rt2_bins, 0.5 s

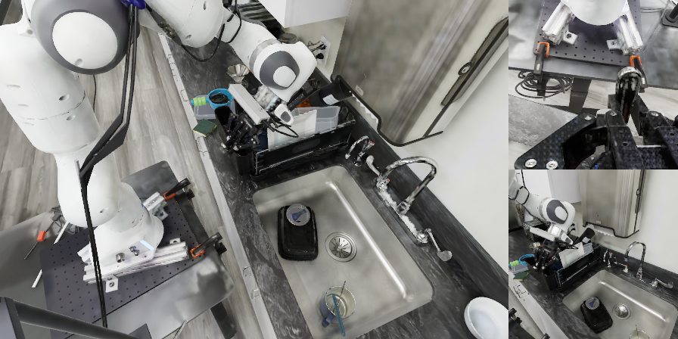R 346 13 224, -68 7 -73, -6 99 15, 18. Camera 120 -489 841, 32 51 -80, 85 -53 0

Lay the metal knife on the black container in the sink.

0 95 119 191 128 129 128 255
